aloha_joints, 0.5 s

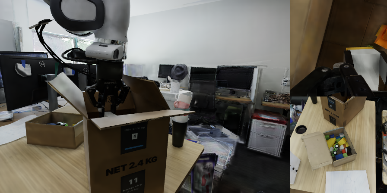R joints -16 -3 -16 -131 9 126 69, 436 -239 228, 3 12 -99, 97 -25 0, 33. Camera 136 -593 382, 80 57 -20, 59 -81 5
[-0.271, -0.061, -0.281, -2.294, 0.151, 2.203, 1.201, 0.38]

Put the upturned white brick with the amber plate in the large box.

[-0.284, 0.156, -0.278, -2.301, 0.529, 2.431, 1.060, 0.00]
